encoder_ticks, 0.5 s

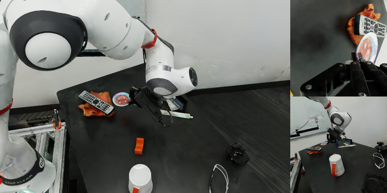R joints 10 29 5 -116 32 108 -58, 400 246 86, -60 40 -69, -54 43 72, 5. Camera 342 -359 784, 14 66 -74, 98 -20 0
2165,2376,2107,725,2411,3279,1391,5

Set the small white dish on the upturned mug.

2113,2370,2076,814,2182,3092,1190,0
